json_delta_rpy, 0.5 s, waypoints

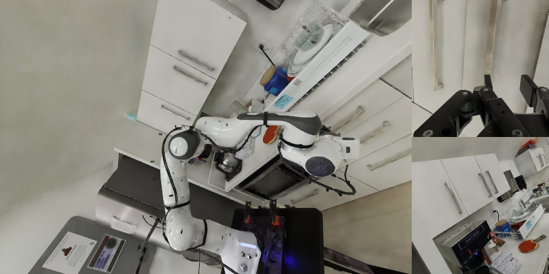R 520 -348 -51, 79 25 -56, 51 22 83, 40. Camera -19 -764 544, 50 85 -16, 30 -34 -89

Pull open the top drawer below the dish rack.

{"arm": {"position": {"x": 81.2, "y": -0.1, "z": -69.2}, "rotation": {"roll": 4.1, "pitch": -2.8, "yaw": -3.8}, "grip": 0.46}}
